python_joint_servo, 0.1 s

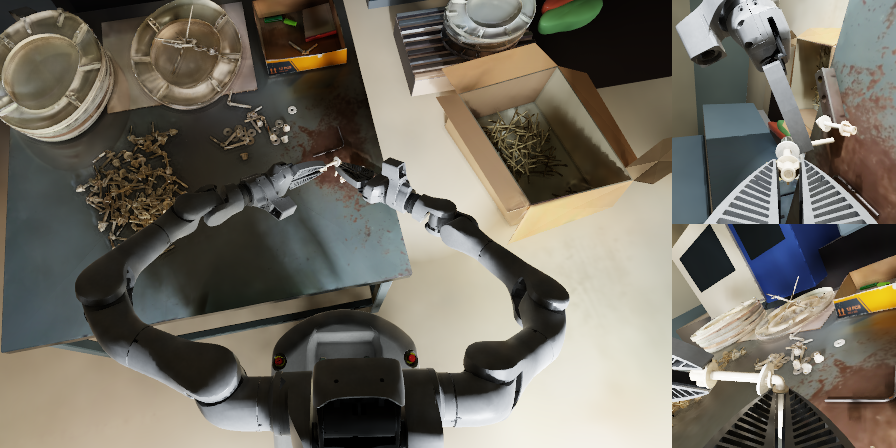R joints -10 -51 -71 -88 82 0 16, 639 11 140, 58 77 -26, 64 -63 -44, 5. L joints -28 67 107 -98 21 -20 4, 610 70 191, 51 -75 -43, -23 37 -90, 18. Camera 4 30 1389, 34 0 -94, -2 -100 0
right.servo_j([-0.172, -0.882, -1.235, -1.536, 1.429, -0.008, 0.273])
right.gripper.move(0.005)
left.servo_j([-0.496, 1.177, 1.876, -1.707, 0.369, -0.352, 0.072])
left.gripper.move(0.018)

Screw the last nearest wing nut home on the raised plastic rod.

right.gripper.move(0.000)
left.servo_j([-0.526, 1.187, 1.881, -1.757, 0.791, -0.283, 0.155])
left.gripper.move(0.016)
